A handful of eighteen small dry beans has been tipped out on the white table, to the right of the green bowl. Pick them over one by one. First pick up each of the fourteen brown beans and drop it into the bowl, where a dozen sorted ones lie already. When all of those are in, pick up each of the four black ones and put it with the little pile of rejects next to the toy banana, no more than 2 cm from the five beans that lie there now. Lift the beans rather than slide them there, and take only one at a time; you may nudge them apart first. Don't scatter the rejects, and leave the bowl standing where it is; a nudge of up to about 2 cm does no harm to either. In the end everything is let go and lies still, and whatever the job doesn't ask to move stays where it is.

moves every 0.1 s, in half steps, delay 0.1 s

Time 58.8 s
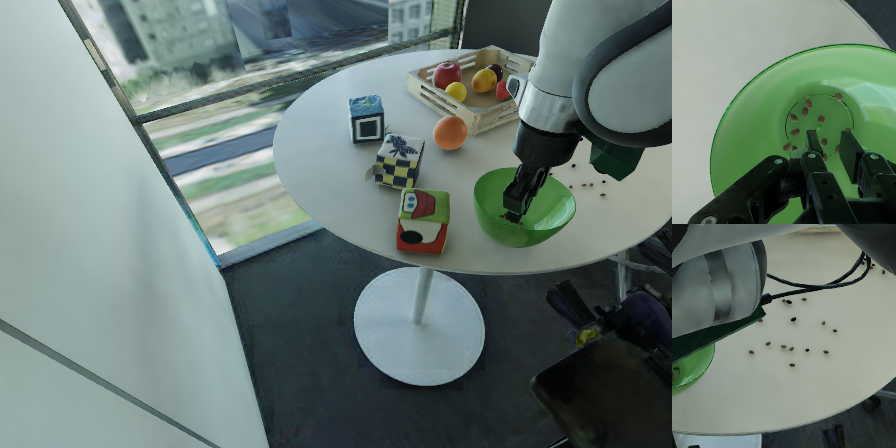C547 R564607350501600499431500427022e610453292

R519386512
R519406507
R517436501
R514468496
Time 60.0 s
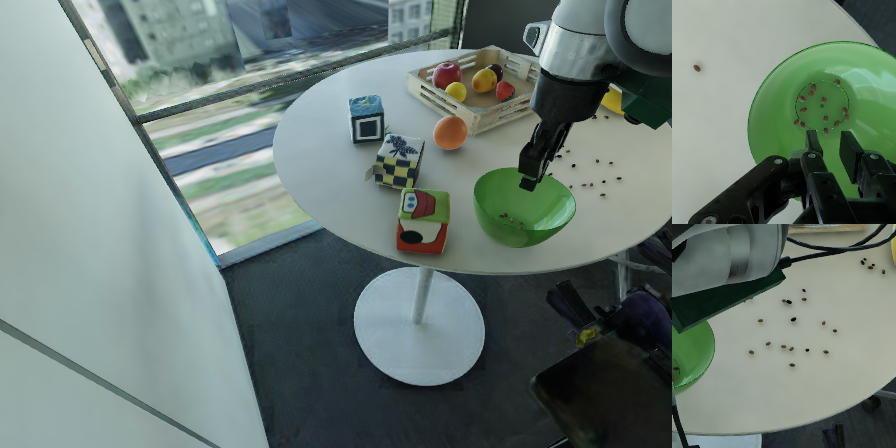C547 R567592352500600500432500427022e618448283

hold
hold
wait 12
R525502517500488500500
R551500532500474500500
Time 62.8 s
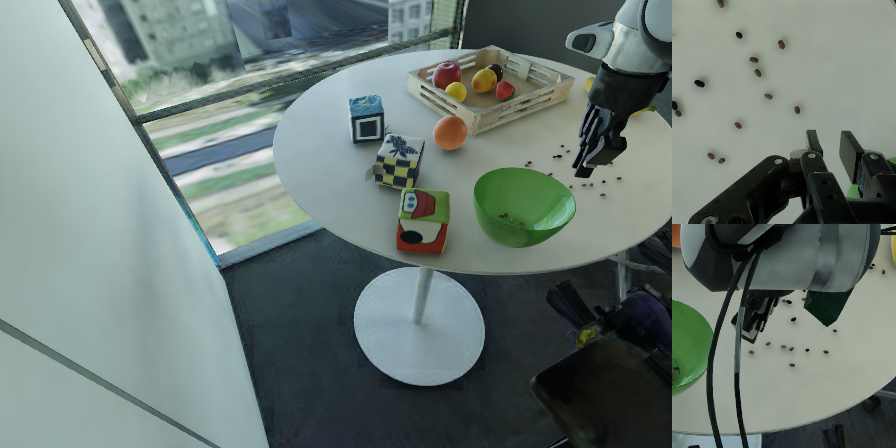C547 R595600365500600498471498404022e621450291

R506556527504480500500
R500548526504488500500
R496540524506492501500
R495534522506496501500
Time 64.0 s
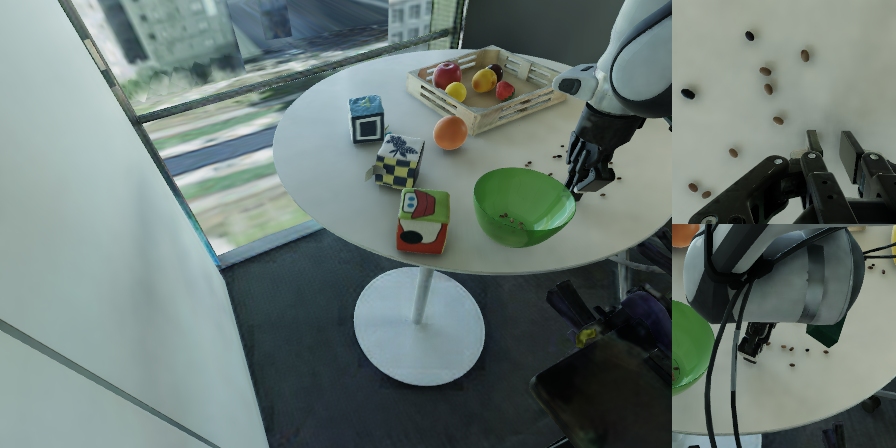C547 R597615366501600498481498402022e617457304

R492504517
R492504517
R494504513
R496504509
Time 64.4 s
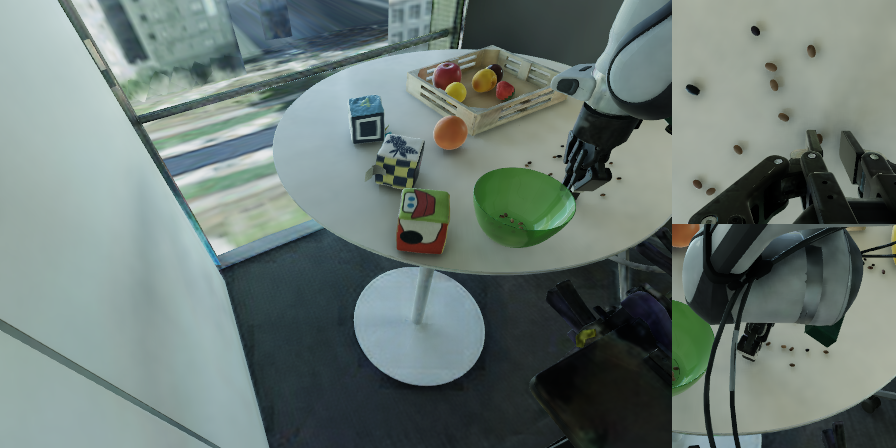C547 R596615368501600499481499402022e616457305

R498502504
hold
hold
hold
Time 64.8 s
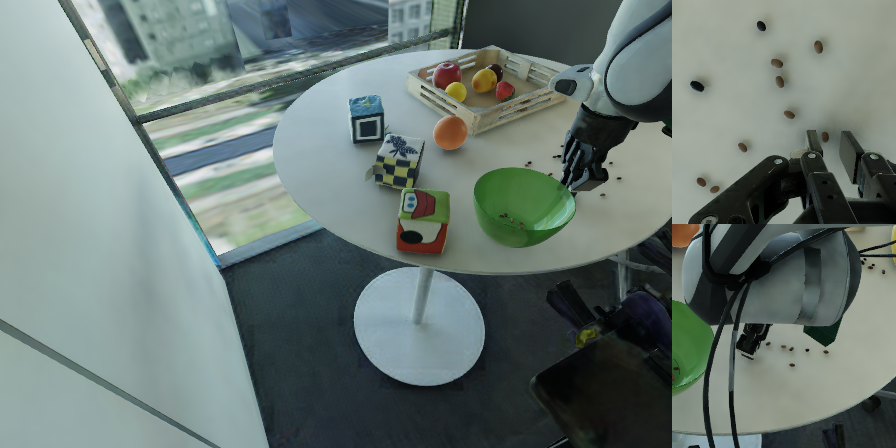C547 R596616369500600500481500402022e616458306

hold
R502504499
R500510500
R500512500
R500512500
R500508500
R501504502
hold
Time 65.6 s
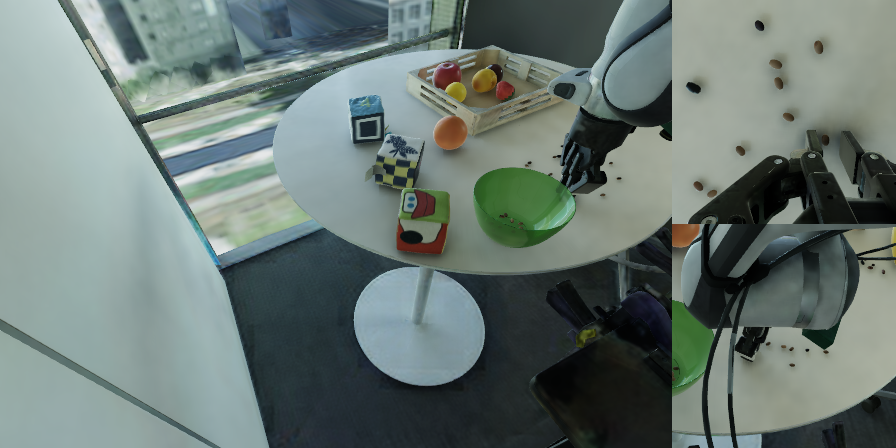C547 R596617369500600500481500402022e616459307

hold
hold
R500502500500500500478
R500502500500500500478
R500502500500500500480
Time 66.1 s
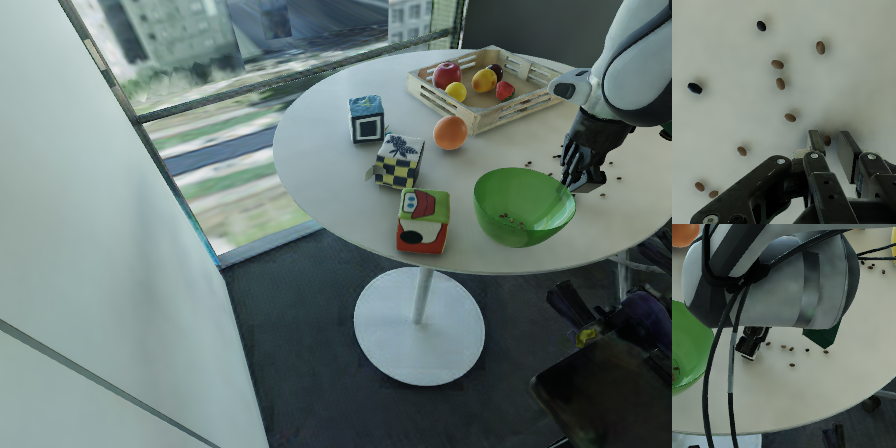C547 R596617369500600500481500402015e616459307

R500502500500500500490
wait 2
R500480500
R500458500
R495430496500498500496
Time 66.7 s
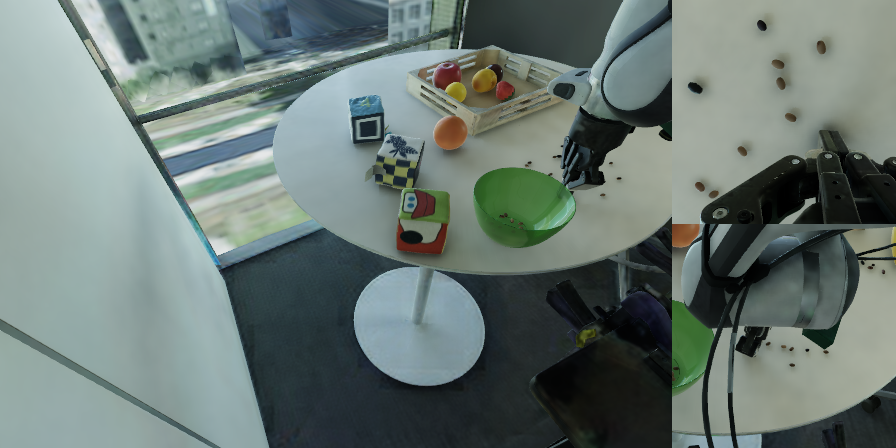C547 R596617369500600500481500402004e616458306

R494406490497496499496
R481386474497492499496
R468374461496492498496
R447384443496490498496
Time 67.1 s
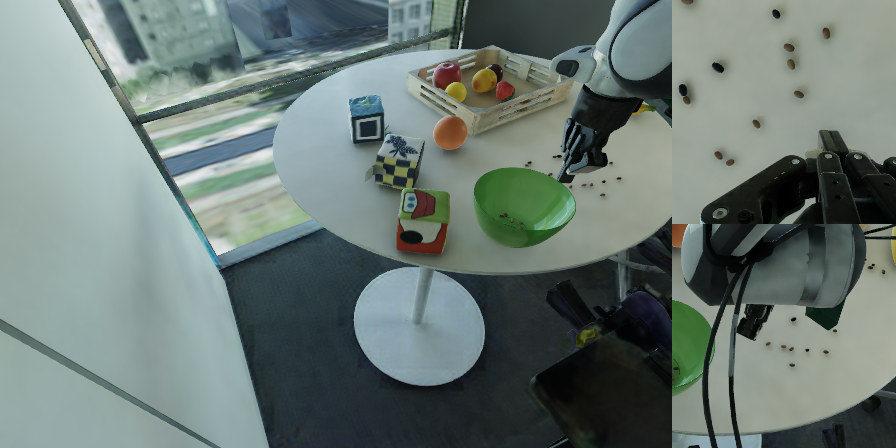C547 R593607371499600501483501402004e618454300

R434398426498490497496
R427426419498494497496
R427450416497496495496
R444470427497498495496
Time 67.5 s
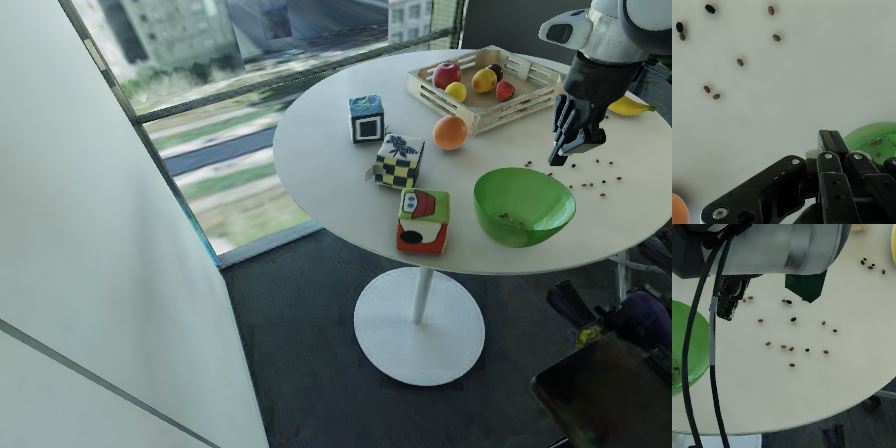C547 R581594365498600501489501401004e620449288

R447492432497500495496
R448508436498500494496
R456514442498502494496
R460536452498500494496
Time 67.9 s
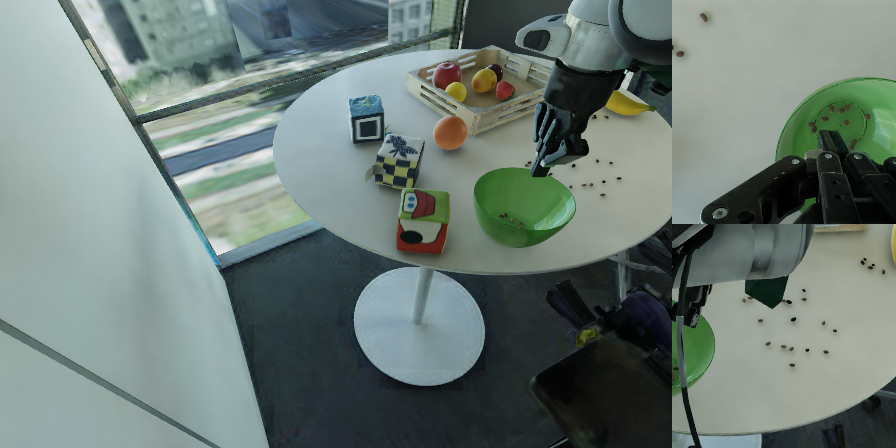C547 R571593357498600500492500400004e618449285

R466560462
R475566471501500494496
R482570479502498496496
R488568484501498497496
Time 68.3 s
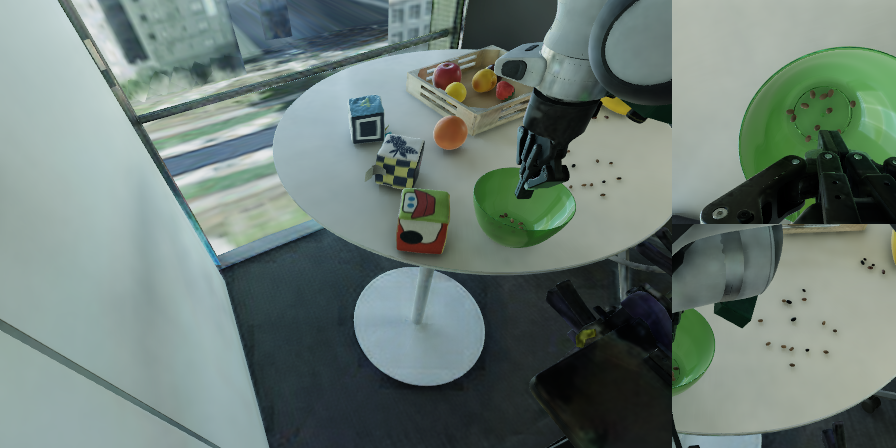C547 R565600352499600499495499400004e614450289

R494550490501500497518
R496532493501500497518
R496510498502502496517
R496494500502502496508
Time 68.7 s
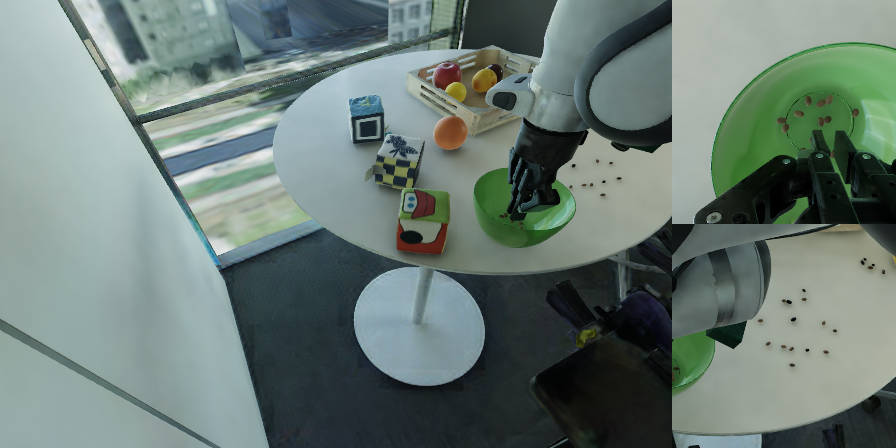C547 R564608350499600499496499400018e611453294

R498462501
R501434502
R512406504
R522384505
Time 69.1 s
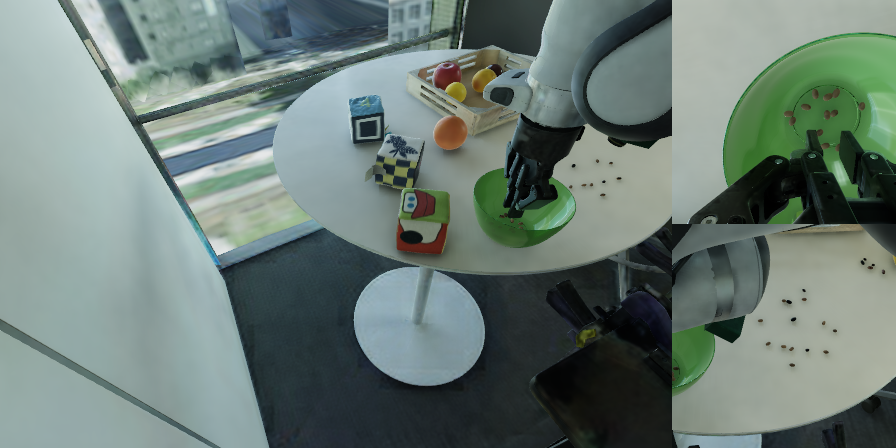C547 R563605352498600500496500400022e611453293

R523404499
R522432493
R520464487
R518484484
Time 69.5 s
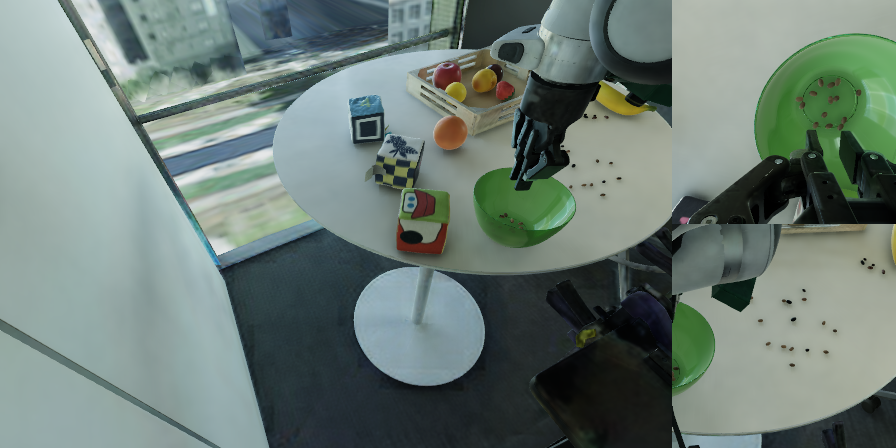C547 R564593355498600502495501400022e616449285

R519492481
R517492482
R515492486
R511490491
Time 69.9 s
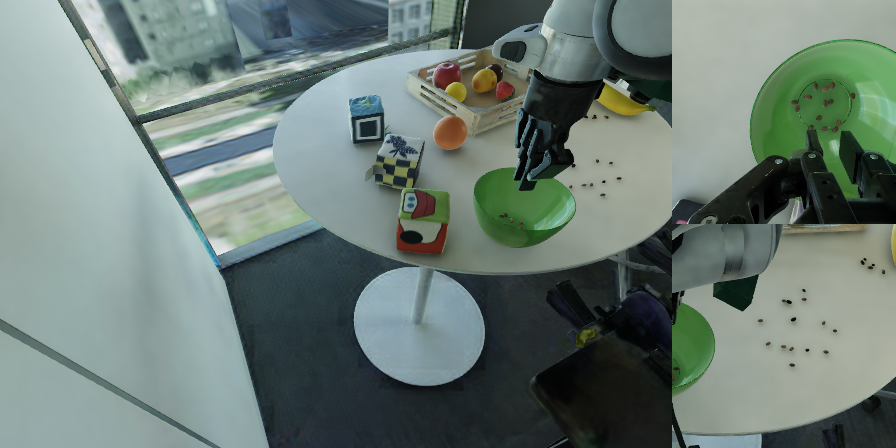C547 R565593353500600500495500400022e617449284

R508492495
R503494498
hold
hold
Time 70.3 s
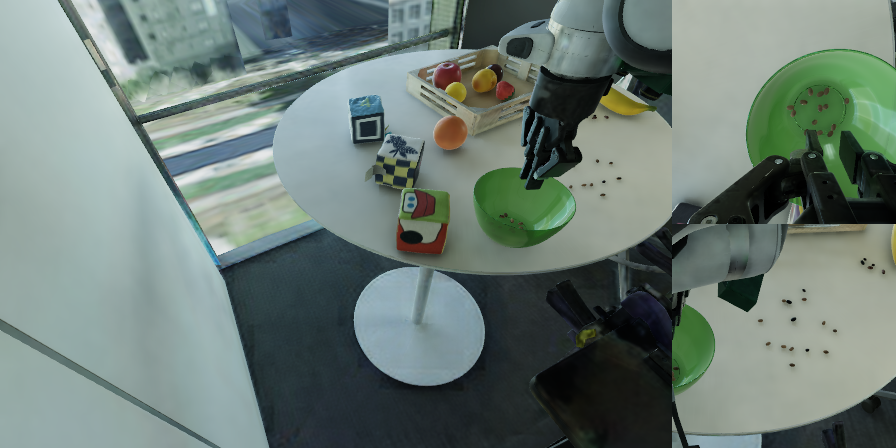C547 R566592352500600500495500400022e618448283

hold
R497502499
R497502499
R497502499
hold
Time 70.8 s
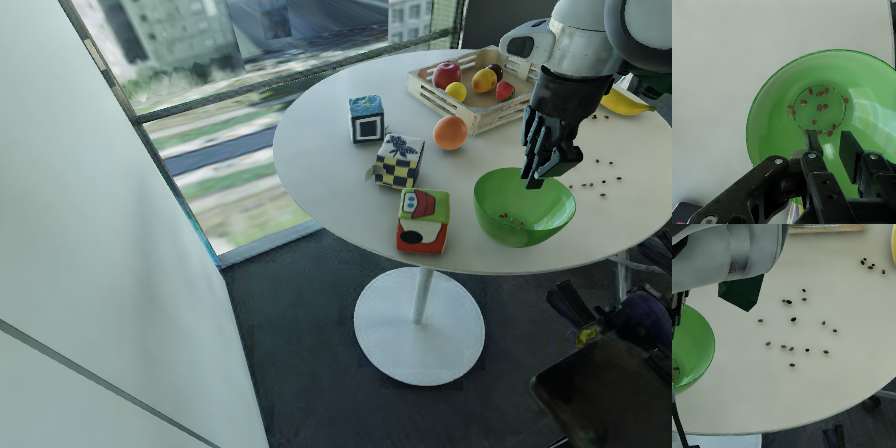C547 R566592352500600500495500400022e618448282

hold
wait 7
R519504523500498500500
R541504545500494500500
R537504543
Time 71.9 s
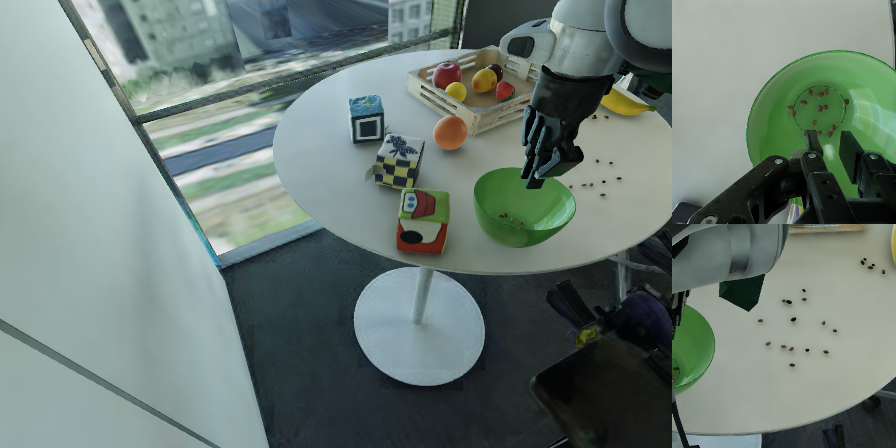C547 R567592353500600500496500400022e618448283

R545504556
R549506566501494502500
R554508574501494502500
R559512581500494500500
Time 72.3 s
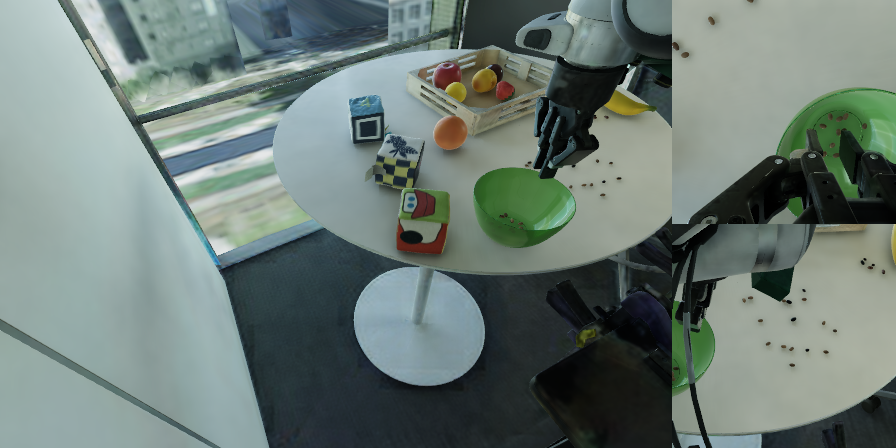C547 R575592359500600500498500400022e619449285

R561518585500494500500
R558520584500494500500
R557530582500492500500
R554536582500492500500
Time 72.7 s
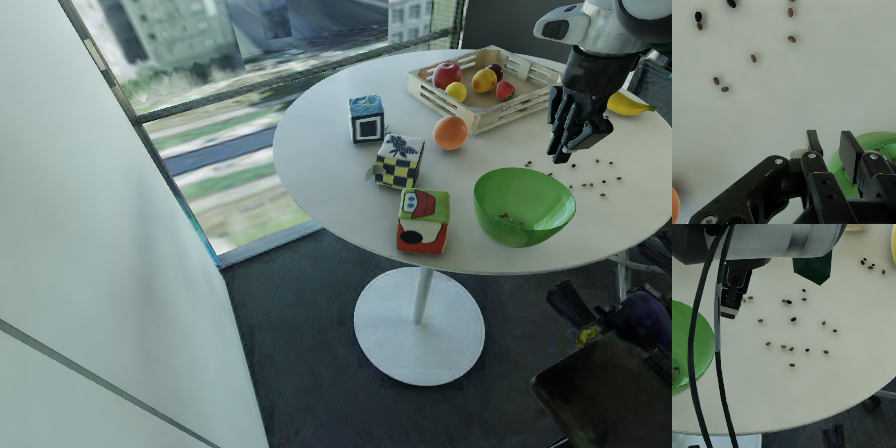C547 R585594370500600500501500400022e620450290

R553542580501494502500
R543558572501494502500
R534566564503494501500
R523568554504494502500
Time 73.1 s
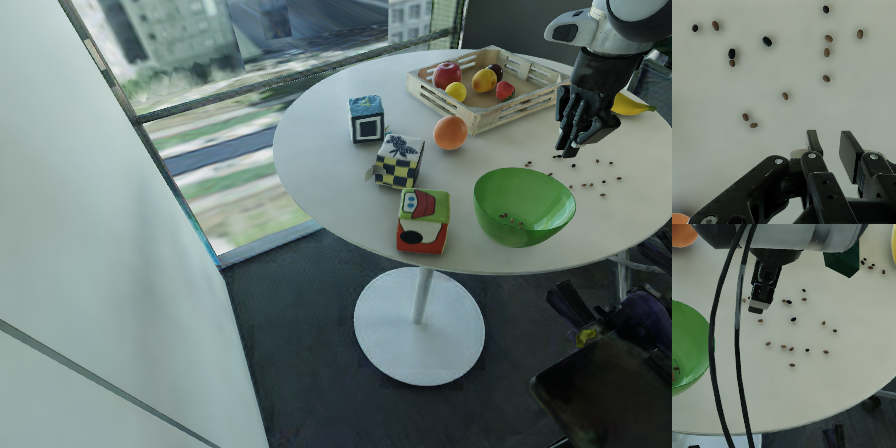C547 R594599378501600498504498400022e619453298

R515564545504494502500
R507544538
R500538531
R497532525
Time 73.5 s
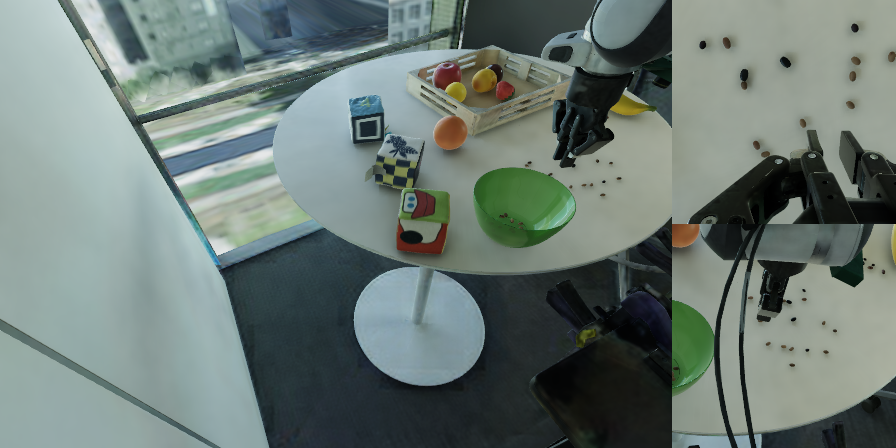C547 R597608382501600498507498400022e618458306

R495530522
R494528520
R496526519
R494526520
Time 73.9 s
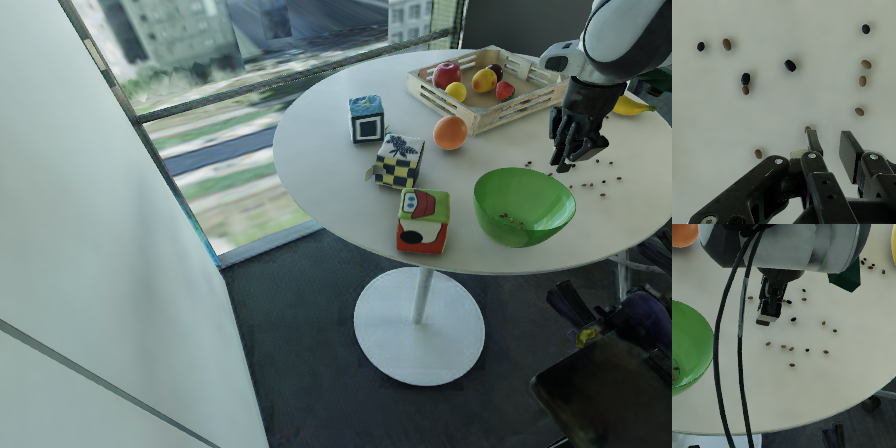C547 R597611382501600498507498400022e617460309

R495526518
R495524518
R495518518
R493512519
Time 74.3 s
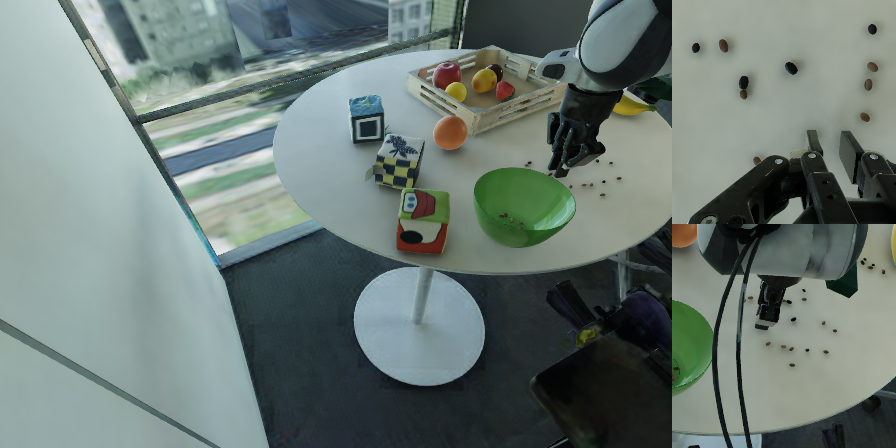C547 R597614382502600498507498400022e616461311

R493508519
R493506519
R495504518
R494504516
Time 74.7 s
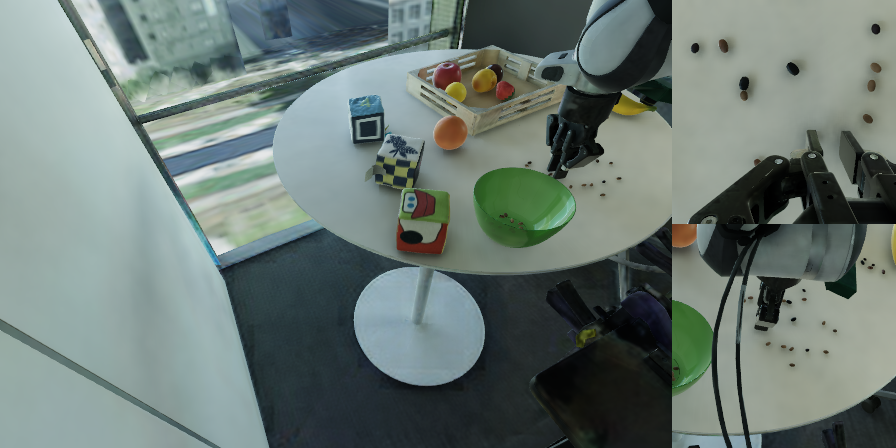C547 R597615383501600498507498400022e616462312

R494506513
R496504509
R498504504
hold
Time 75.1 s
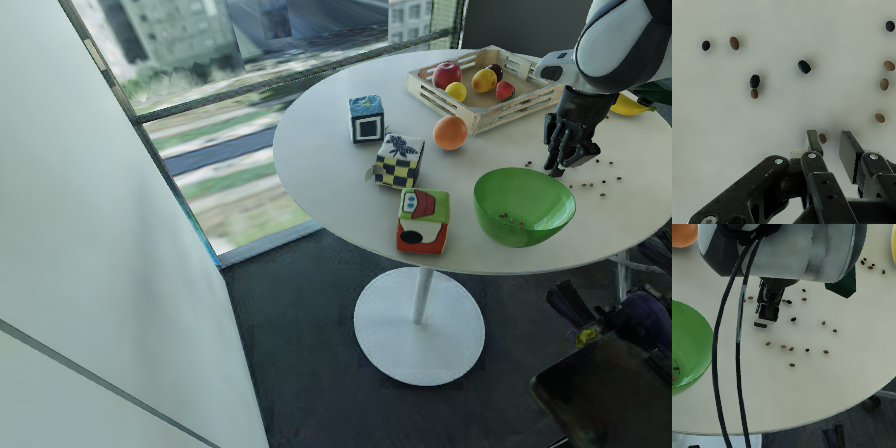C547 R597615385500600500507500400022e616462313

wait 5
R500504500
R498510501
R499512503
R499510503
R499508503
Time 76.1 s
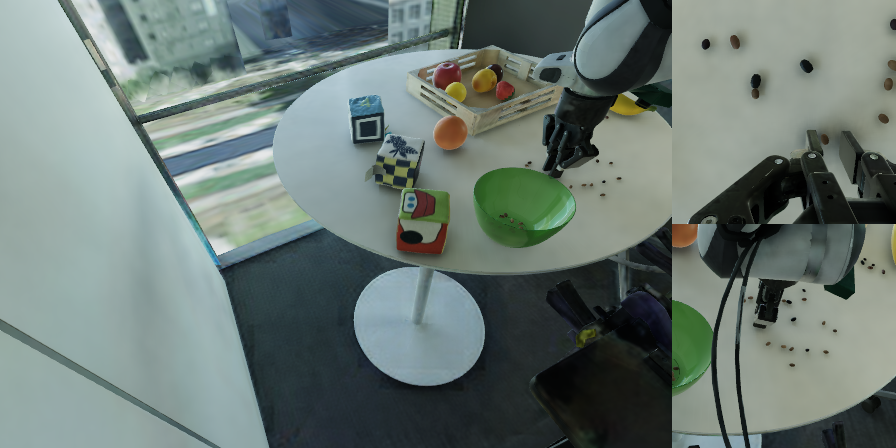C547 R597616385500600500507500400022e616463313

R499506503
hold
hold
hold
hold
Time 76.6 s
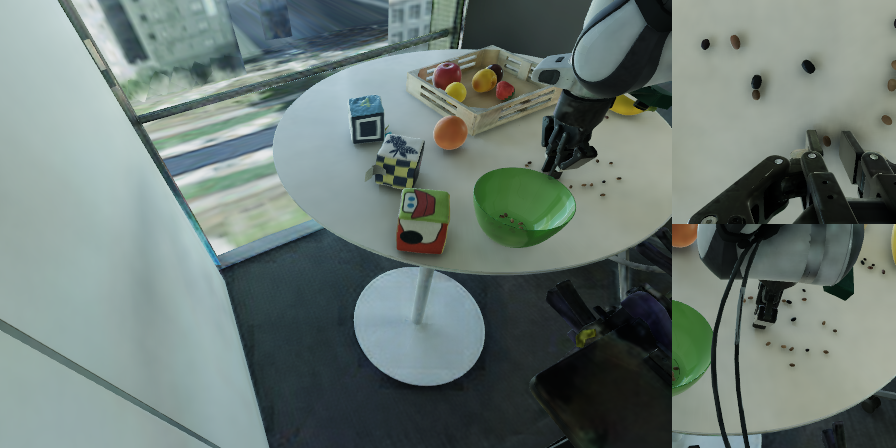C547 R596617385500600500507500400022e616463314

R500502500500500500478
R500502500500500500478
R499502498500500500481
R501502497500500500490
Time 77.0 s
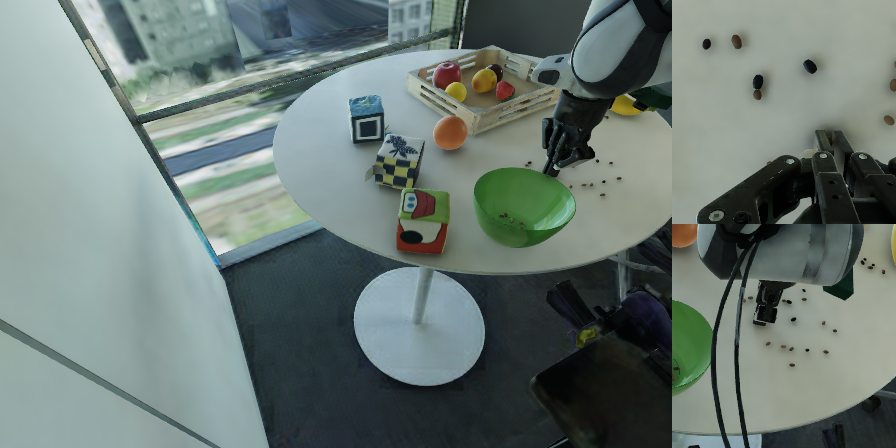C547 R596617385500600500507500400007e616464314

R499500498500500500495
R499500498500500500495
R499478498500500500495
R499456498
R495430492500506500495
R488408481499514498495
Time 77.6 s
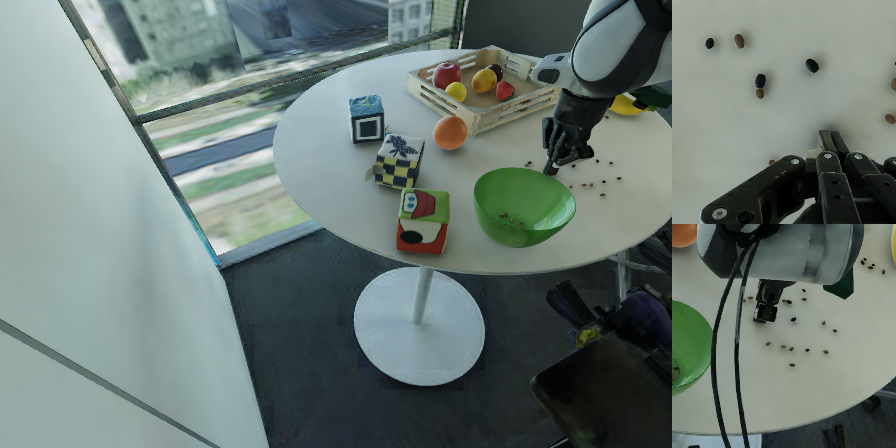C547 R596616386500600501507501400005e616463313

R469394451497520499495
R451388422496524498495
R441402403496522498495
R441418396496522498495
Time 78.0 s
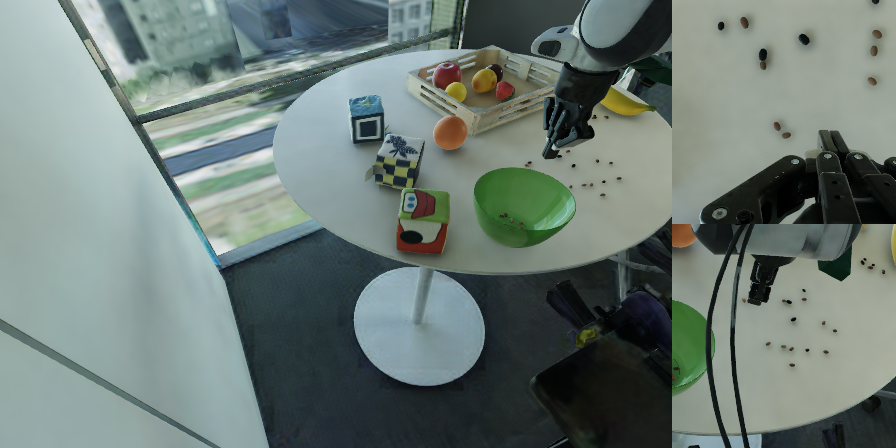C547 R591604384499600502500502400005e617457305

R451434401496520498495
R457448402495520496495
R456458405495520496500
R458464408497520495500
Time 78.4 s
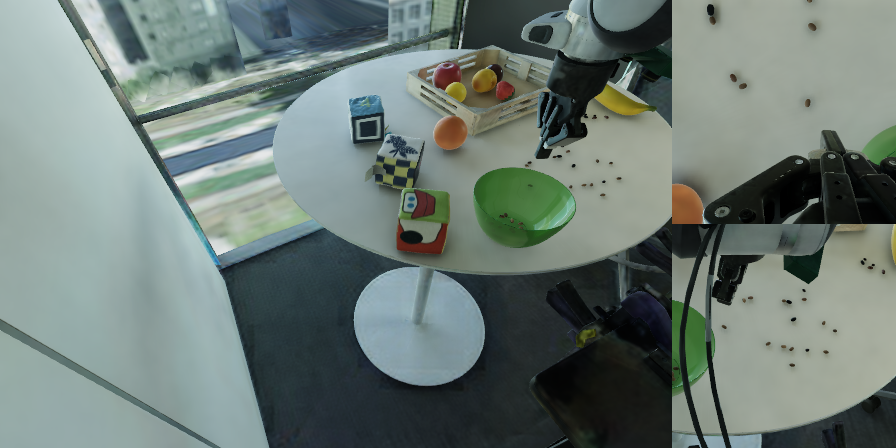C547 R580597373498600501493501400000e617452295

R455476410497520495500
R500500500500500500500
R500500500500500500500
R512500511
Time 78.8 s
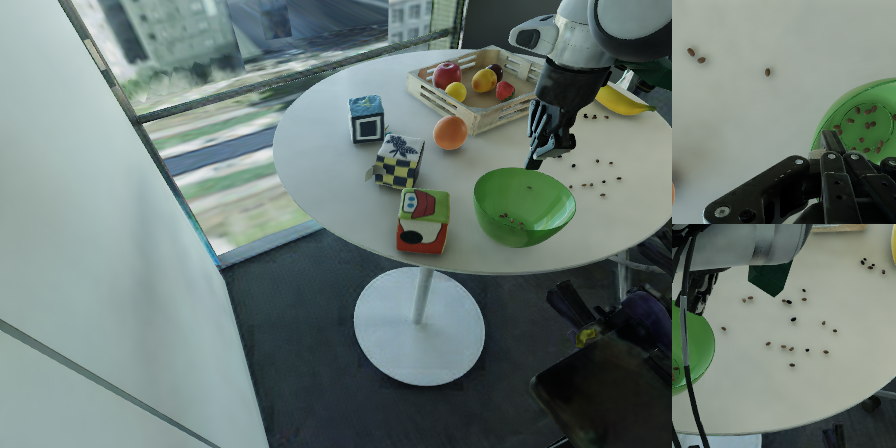C547 R573595365498600501489501401000e617450290

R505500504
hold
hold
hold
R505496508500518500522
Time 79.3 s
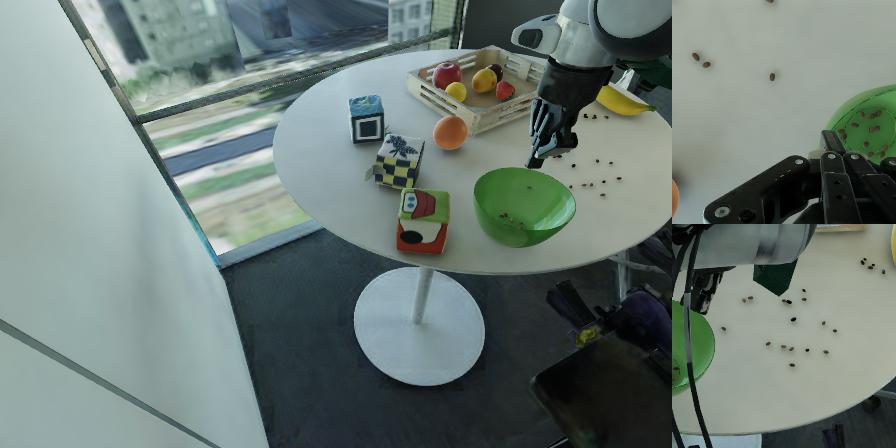C547 R574595366498600501488500401000e617451291

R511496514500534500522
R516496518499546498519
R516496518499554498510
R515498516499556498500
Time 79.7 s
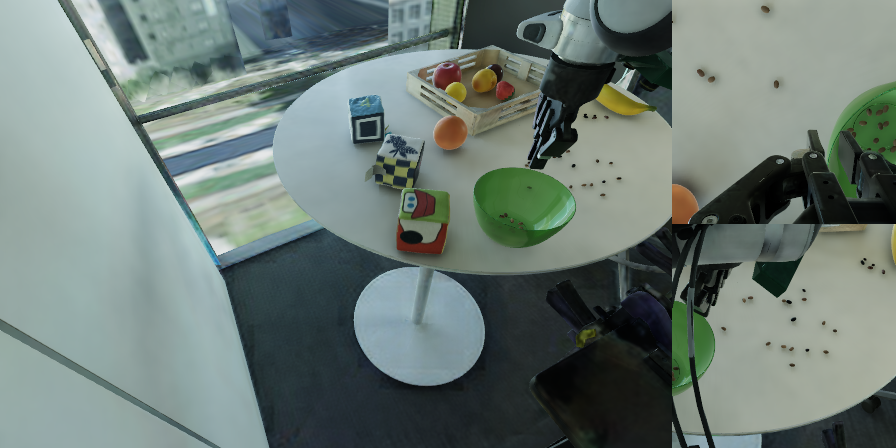C547 R576595368497600501475500403021e617451291

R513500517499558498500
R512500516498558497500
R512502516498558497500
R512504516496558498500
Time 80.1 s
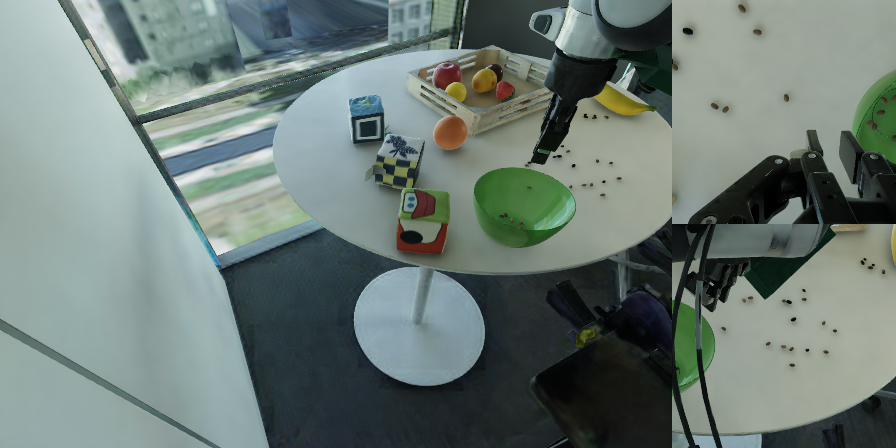C547 R578595371497600502449500414022e617451292

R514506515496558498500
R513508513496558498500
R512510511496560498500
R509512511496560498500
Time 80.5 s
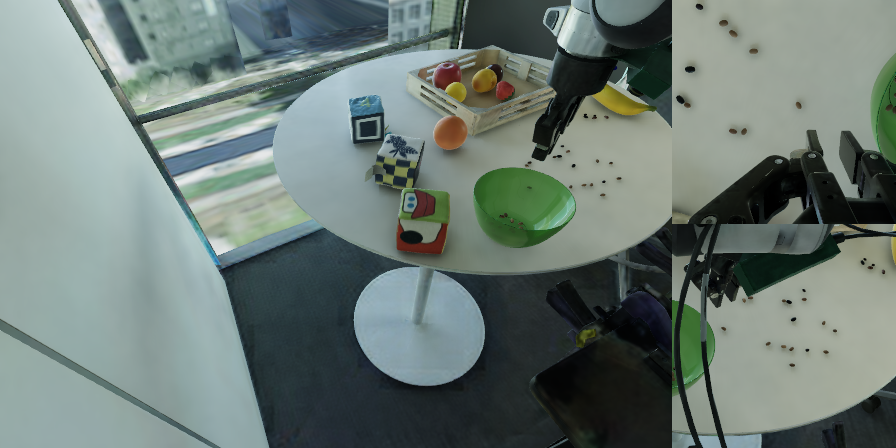C547 R581596374498600502428500431022e617452294

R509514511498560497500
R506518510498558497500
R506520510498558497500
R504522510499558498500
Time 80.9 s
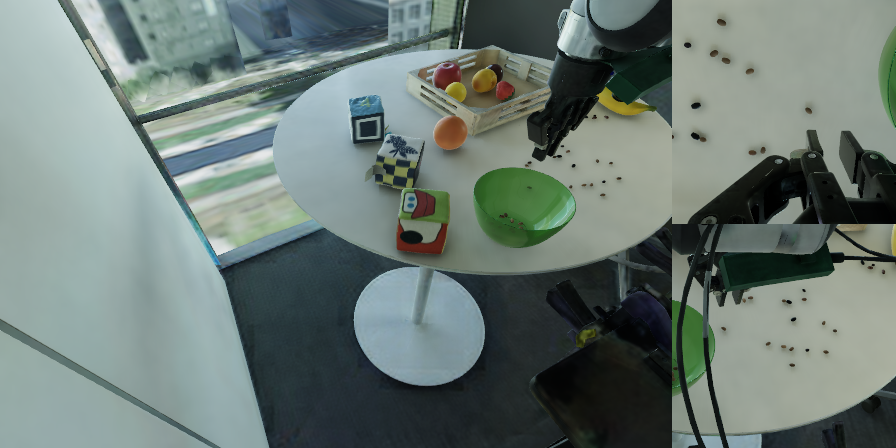C547 R582598375499600501411499454022e616453296

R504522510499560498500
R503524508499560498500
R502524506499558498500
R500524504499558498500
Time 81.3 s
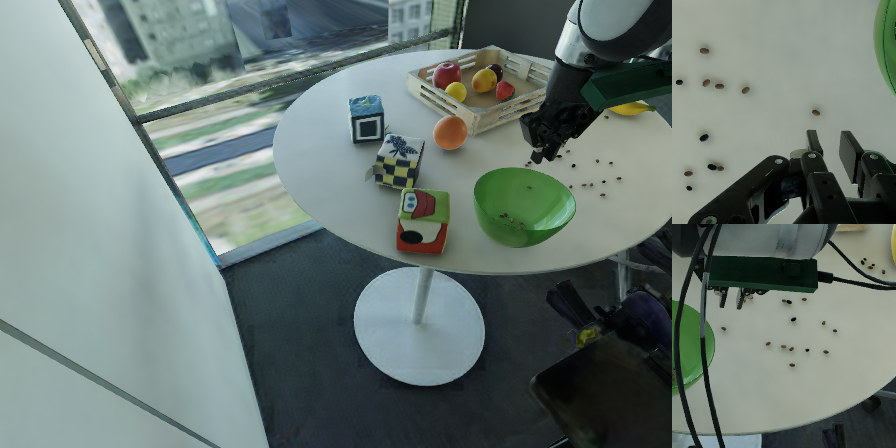C547 R583601377499600501402499480022e614454298

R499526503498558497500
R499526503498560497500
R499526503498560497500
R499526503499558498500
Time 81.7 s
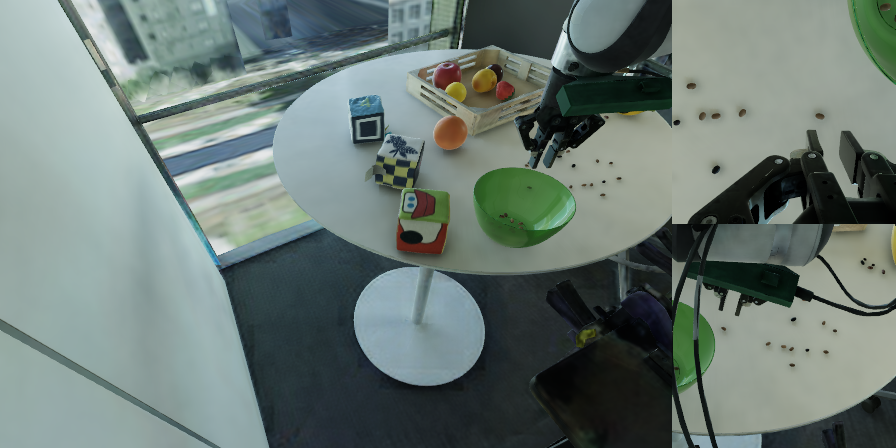C547 R584604377499600500400499508022e612456300

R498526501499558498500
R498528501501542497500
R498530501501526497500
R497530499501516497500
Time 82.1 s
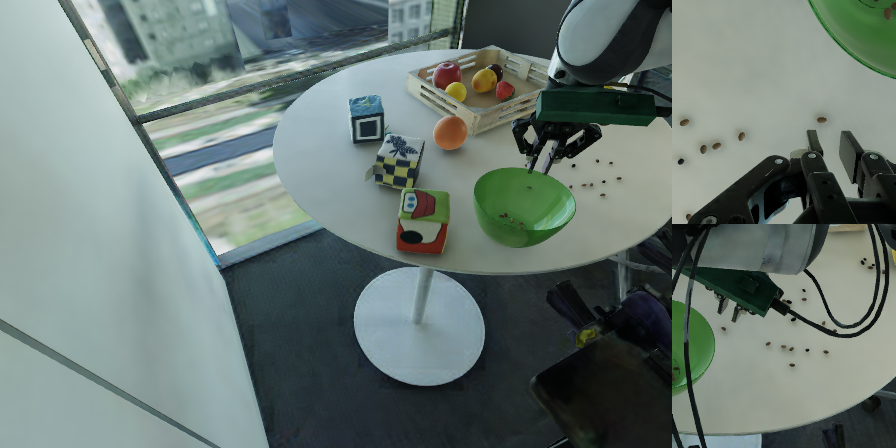C547 R584608377499600500405499531022e609458303

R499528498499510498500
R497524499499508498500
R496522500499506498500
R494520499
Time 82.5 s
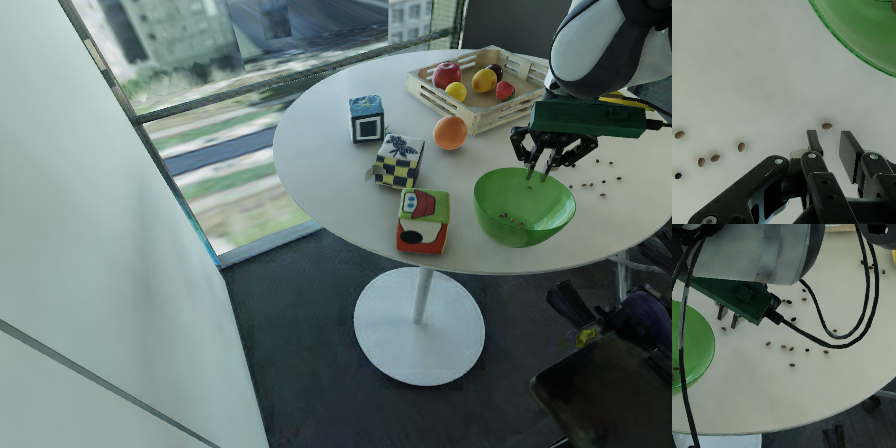C547 R584612377500600500406500535022e607460305

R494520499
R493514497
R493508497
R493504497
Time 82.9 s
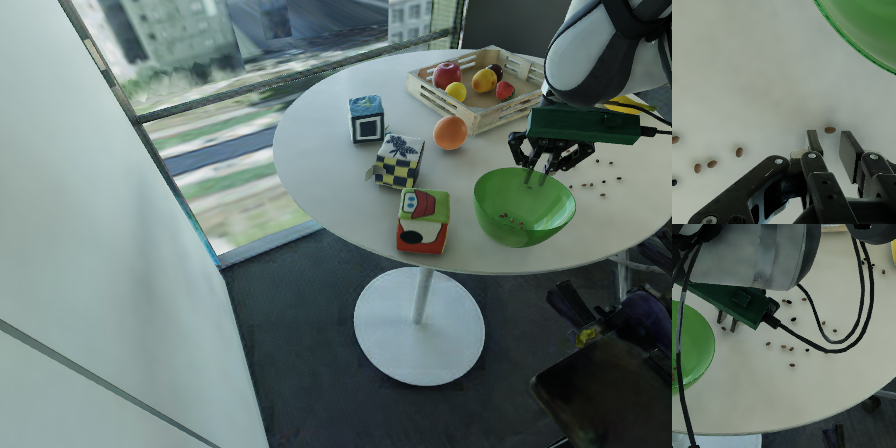C547 R584615377500600500406500535022e606461306

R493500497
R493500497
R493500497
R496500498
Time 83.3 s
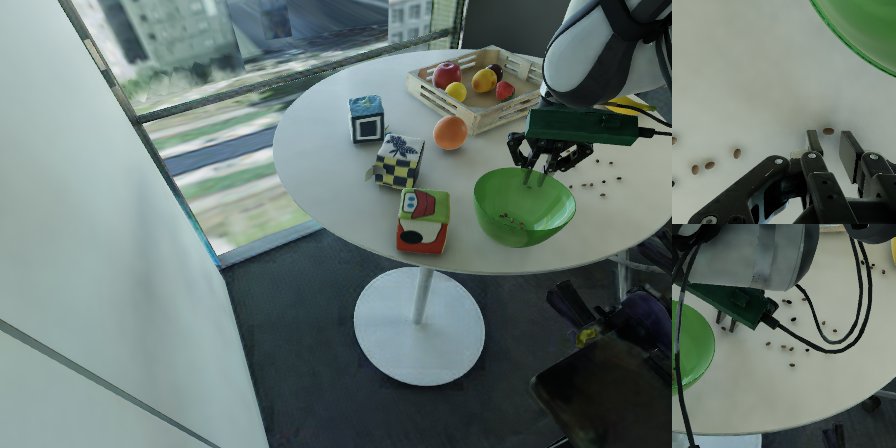C547 R584615377500600500407500535022e606461307

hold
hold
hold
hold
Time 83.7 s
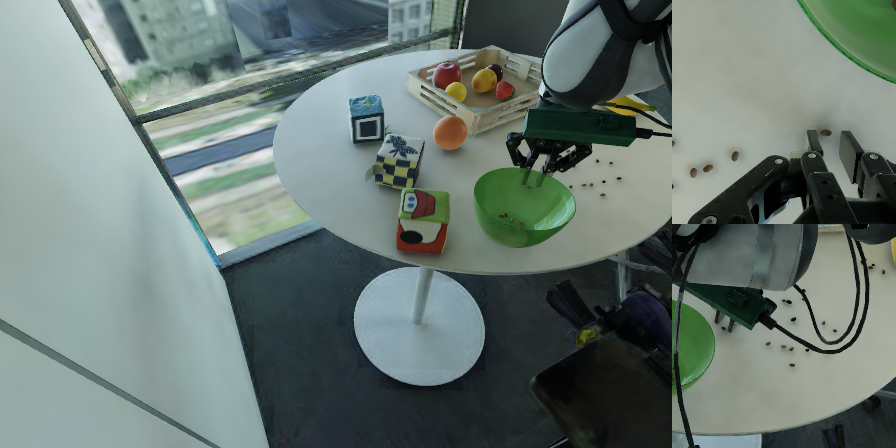C547 R583615377500600500407500537022e606462307

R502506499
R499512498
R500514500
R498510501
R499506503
